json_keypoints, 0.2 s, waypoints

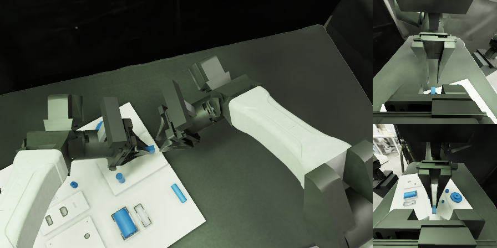R 404 -30 109, 0 89 -46, 100 1 2, 27. L 403 17 105, 0 -88 -48, -100 0 0, 9. Camera 140 -7 754, 41 -12 -90, -29 -96 0
{"right": {"points": [404.2, -135.9, 164.6, 380.7, -29.8, 108.6, 427.3, -29.3, 109.4]}, "left": {"points": [403.2, 122.2, 162.4, 388.7, 17.0, 104.6, 418.0, 17.0, 104.7]}}

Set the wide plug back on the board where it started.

{"right": {"points": [401.9, -129.9, 160.7, 378.9, -24.0, 104.2, 425.6, -24.3, 104.0]}, "left": {"points": [403.2, 122.2, 162.4, 393.2, 17.0, 104.6, 413.5, 17.0, 104.7]}}
